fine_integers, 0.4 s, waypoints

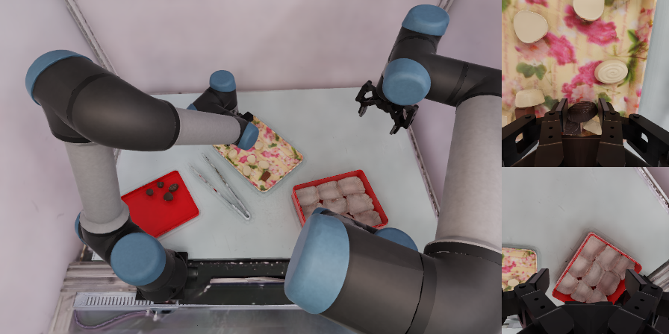R 326 -311 312, -3 1 -100, -69 -72 1, 85. L 488 110 35, -1 0 -100, -71 70 1, 34. Camera -189 2 960, 51 3 -86, -1 -100 -4
32581,-31110,31221,29120,-11737,-451,8497,48848,10952,3527,12075,-28958,-82,3441

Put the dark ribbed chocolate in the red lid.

32577,-31108,31215,29120,-11738,-454,8500,47460,12443,9278,12535,-28801,-99,45
